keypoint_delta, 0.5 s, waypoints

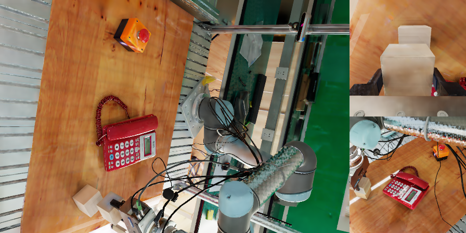R 393 513 -494, 0 100 0, -30 0 95, 60. Camera 643, 76 58 -31, 61 -79 0

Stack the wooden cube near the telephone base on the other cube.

R474502505489501540512501461
